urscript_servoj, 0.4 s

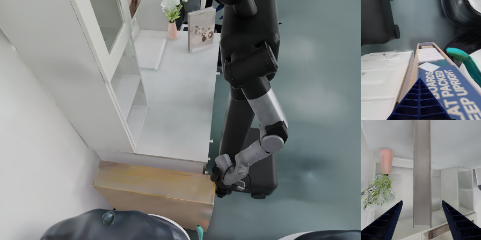R joints 31 -54 -42 -40 -138 103 -25, 116 -555 212, 78 46 -42, -50 87 0, 75. L joints 25 22 1 -74 35 43 -64, 12 392 -207, -3 0 -100, 4 100 0, 0. Camera 105 837 1069, 12 -56 -82, -99 -15 -4
servoj([0.5326, -0.9500, -0.7274, -0.6923, -2.4098, 1.7892, -0.4315]) # right
rq_move(70) # right
servoj([0.4441, 0.3805, 0.0247, -1.2863, 0.6115, 0.7429, -1.1236]) # left
rq_move(255) # left

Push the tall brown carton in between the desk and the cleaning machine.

rq_move(68) # right
servoj([0.3893, 0.3765, 0.0363, -1.2872, 0.5912, 0.7635, -1.1337]) # left
